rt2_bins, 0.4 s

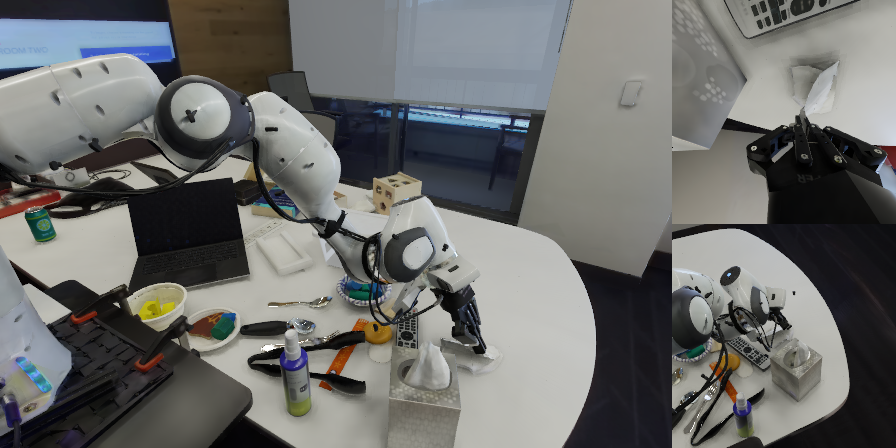R 553 -574 68, 0 -51 -86, 100 8 -4, 8. Camera -59 -620 646, 75 48 -46, 53 -85 -2

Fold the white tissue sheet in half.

0 122 125 119 129 129 127 254
